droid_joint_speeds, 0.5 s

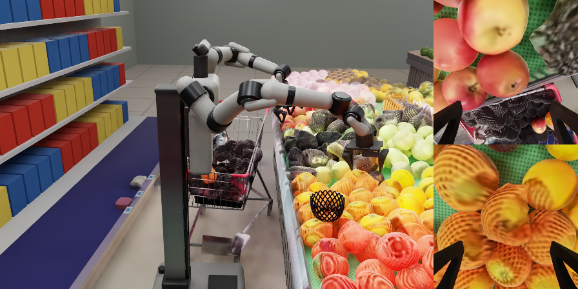R joints 44 148 54 -73 59 25 -69, 607 -416 87, 19 7 -98, 85 -52 13, 89. L joints -73 67 -70 -107 67 74 -4, 438 324 47, 14 18 -97, -55 -80 -23, 88. Torso joints 640. Base. Camera 148 -1679 628, -3 94 -34, 100 3 0

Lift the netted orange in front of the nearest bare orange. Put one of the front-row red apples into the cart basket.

[0.00, 0.00, 0.00, 0.00, 0.00, 0.00, 0.00, 0.00, -0.03, -0.06, -0.14, 0.10, 0.00, -0.09, 0.00, 0.00, 0.000, 0.000, 0.000, 0.000]
